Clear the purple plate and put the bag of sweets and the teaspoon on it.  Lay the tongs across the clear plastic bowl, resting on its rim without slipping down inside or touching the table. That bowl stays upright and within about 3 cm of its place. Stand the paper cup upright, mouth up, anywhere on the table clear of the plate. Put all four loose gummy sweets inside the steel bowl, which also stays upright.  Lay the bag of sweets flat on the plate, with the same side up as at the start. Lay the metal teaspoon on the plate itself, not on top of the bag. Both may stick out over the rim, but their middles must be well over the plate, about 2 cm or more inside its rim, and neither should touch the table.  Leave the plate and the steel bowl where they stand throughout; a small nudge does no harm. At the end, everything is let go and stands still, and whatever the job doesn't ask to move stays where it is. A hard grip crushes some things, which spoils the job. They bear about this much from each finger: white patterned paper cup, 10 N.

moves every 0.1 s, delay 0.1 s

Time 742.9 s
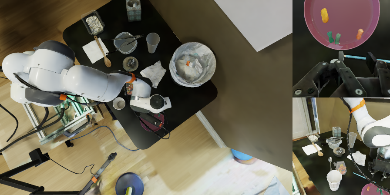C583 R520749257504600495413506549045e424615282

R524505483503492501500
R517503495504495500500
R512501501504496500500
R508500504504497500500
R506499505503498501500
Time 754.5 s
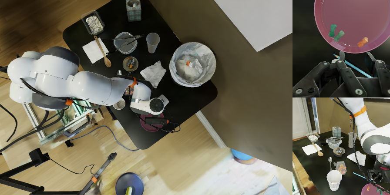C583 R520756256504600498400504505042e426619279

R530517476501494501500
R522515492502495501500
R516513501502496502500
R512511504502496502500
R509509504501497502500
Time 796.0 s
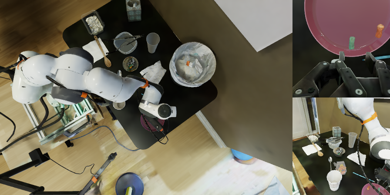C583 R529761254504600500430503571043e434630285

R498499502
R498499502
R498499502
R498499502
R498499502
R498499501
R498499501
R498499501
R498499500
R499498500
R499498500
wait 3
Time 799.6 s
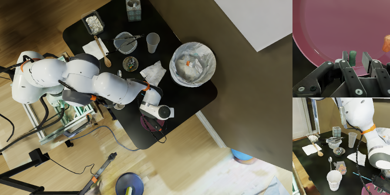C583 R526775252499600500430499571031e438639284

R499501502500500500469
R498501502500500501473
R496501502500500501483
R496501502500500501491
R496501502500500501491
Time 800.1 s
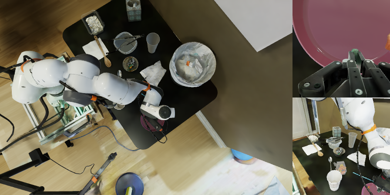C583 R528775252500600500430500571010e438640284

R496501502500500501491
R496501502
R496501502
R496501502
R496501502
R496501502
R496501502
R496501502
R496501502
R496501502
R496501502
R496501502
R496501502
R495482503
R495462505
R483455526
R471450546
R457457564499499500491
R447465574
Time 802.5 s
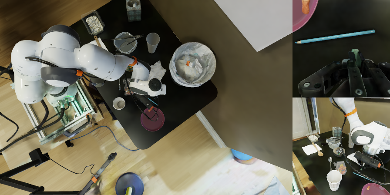C583 R508764292496600502428496570010e426618301

R447476567498499496491
R448476568499499496491
R449476568499498496491
R450477568499498496491
R451477568499498495491
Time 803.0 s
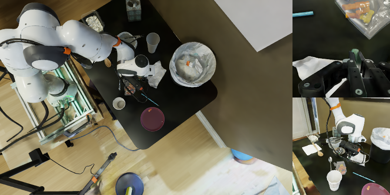C583 R491760321495600500427496568010e416609313

R453482567500498495491
R454486565500498495491
R466506545501499496491
R479525526501499496491
R492535506501500496491
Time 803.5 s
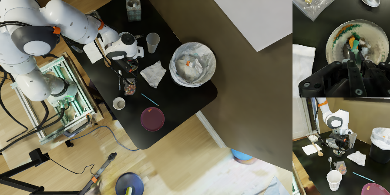C583 R474759347496600500425497566010e407606322

R501540495500501496491
R505529494501502496491
R508515497501501497491
R510502501502501497491
R511495503503501496491
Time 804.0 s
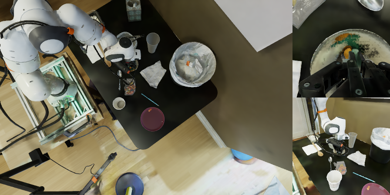C583 R470772347497600498425499566010e412612326

R509493503503501496514
R507493502502500497514
R505494501502500498514
R503495500
R501495499
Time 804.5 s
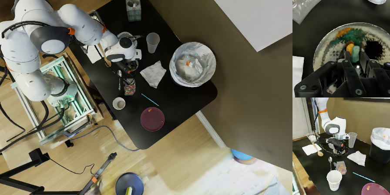C583 R473771348499600499426500568024e413612326

R500496499
R498497499
R497498499
R496500499
R496500499
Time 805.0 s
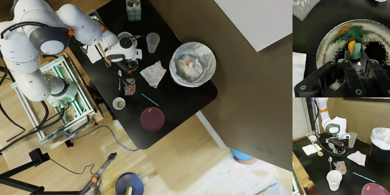C583 R474770348500600501426499567024e413612326

R497500499
hold
hold
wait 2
R500479500
R500457499
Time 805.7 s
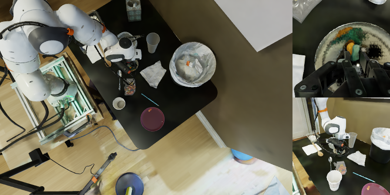C583 R473770348499600501426499567024e412611325

R509449477499498500515
R515448454499497500515
R522466429498495500512
R526485413497494500500
R529500406497493501500
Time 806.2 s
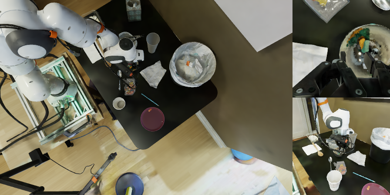C583 R480755337503600502424500566039e406603317

R531508406497493501500
R534510409497493501500
R538512413498493501500
R542514415498492501500
R543515416498492501500
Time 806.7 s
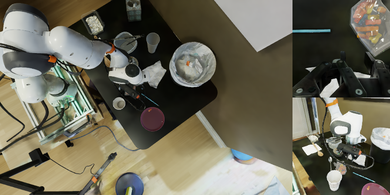C583 R490755301504600501420503560039e412603304

R544517417499493501500
R545518417499493501500
R543518424499493501500
R540518431500494501500
R533516450500495502500
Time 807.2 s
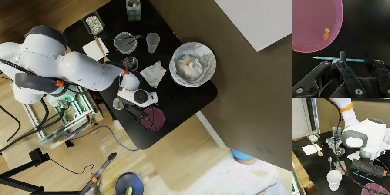C583 R502756268507600500416506554039e420610291

R527515465500496502500
R520513483500497502500
R514512495500497502500
R510510501500498503500
R507509501500498503500
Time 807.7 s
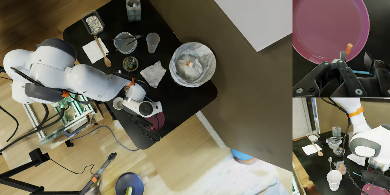C583 R509758256507600500415506552039e424615285

R506508500
R505508498
R505508498
R504507497
R502504497
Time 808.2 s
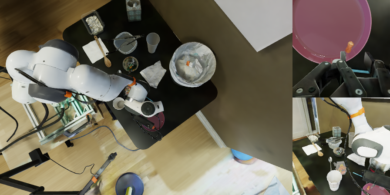C583 R510760257505600501414504551039e425616285

R500501497
R499499498
R498497498
R498497499
R498497500
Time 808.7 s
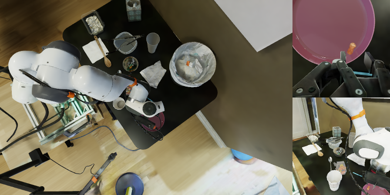C583 R511761256505600500413504550039e426618285

R498498501
R498498501
R498498501
R498498501
R498498501
R498498501
R498498501
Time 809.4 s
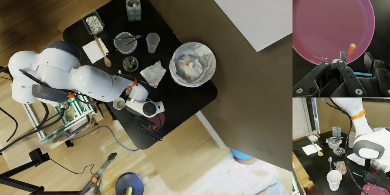C583 R511761256505600500414504550039e426618285

R498498501
R498499501
R498500501
R498500501
hold
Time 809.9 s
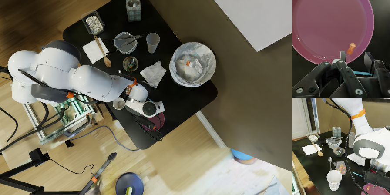C583 R510761256505600500414504550039e426617285

hold
hold
hold
R499514498500500501489
R496527495500500503489
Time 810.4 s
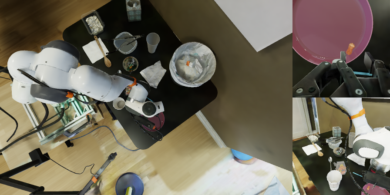C583 R510761256504600500414504550037e426618285

R497537495500499504492
R499544494500499504500
R505540494500499503500
R510535494
R513525494
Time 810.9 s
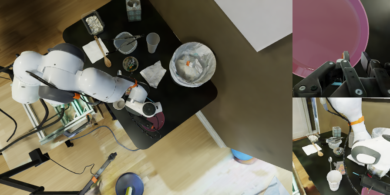C583 R506770256499600500414499550028e429622285

R513517495
R512513495
R511513496
R510512497
R511511497
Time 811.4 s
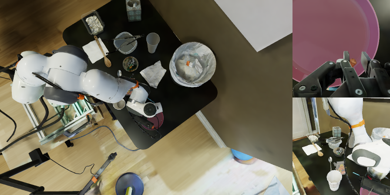C583 R506773256498600500413499550028e431625284

R511510497
R511510497
R511510497
R509509497
R507508498
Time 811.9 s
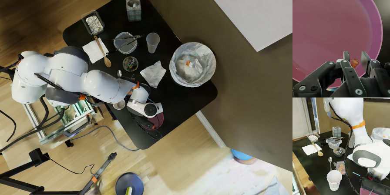C583 R507774255499600500413499550028e431626284

R505504498
R503501499500500500473
R500502500500499500473
R498502501500499500477
R497502501500499501487
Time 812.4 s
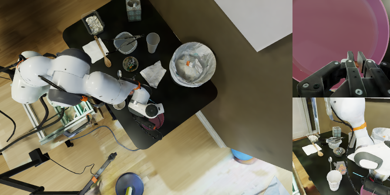C583 R510775255500600500414500550009e432628283

R496501501
R496501501
R496501501
R497501501
R497501501
R497501501
R497501501
R497501501
R497501501
R497501501
R497501501
R497501501
R497501501
R497501501
R497501501
R497501501
R497496501
R498492501
R498478501501500500500
R498465502
R500454505501501497538
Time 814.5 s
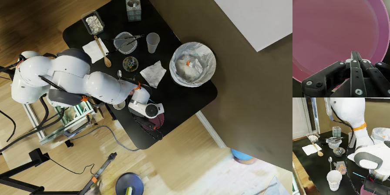C583 R510775255500600500413500549000e432627283

R499445508501501495538
R496454508500501496534
R492465508500501497525
R491478507500500498516
R492485505500501499506
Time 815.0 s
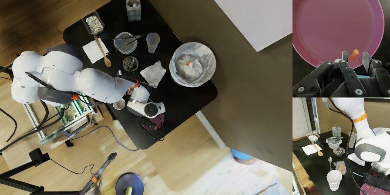C583 R512764256504600500413503550036e428621284

R494488503
R496488502
R497488502
R498489502
R498493501
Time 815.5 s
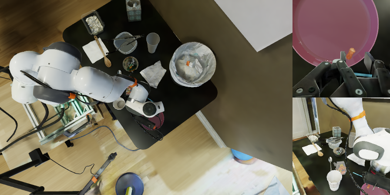C583 R510762257505600500413504549039e427618284

R499497500
hold
R501503499
R502503499
R503503499
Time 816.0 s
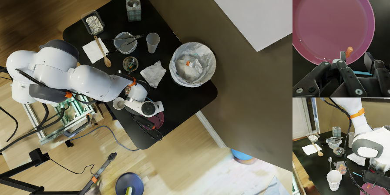C583 R509760257505600500413504550039e425616285

R503503500
R503503500
R503503500
R503503499
R503503499
R503502499
R503501499
R503500499
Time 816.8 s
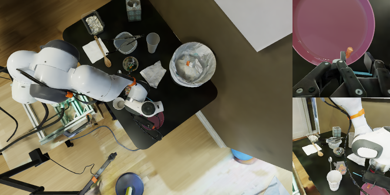C583 R510761257505600500414504550039e425617285

R502500499
hold
hold
hold
hold
R495513501501499502489
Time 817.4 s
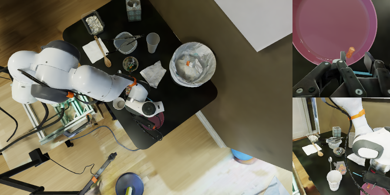C583 R510761257505600500414505550039e426618285

R492527501501499504489
R492535501501499505492
R495539501501499505500
R499533501501500503500
R502526501
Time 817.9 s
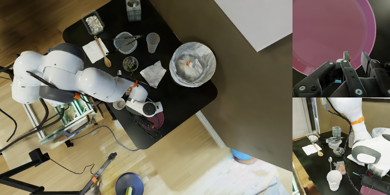C583 R507770257501600500413500550028e429622285

R504515501
R504507501
R504503502501500500500
R503502502
R502502502
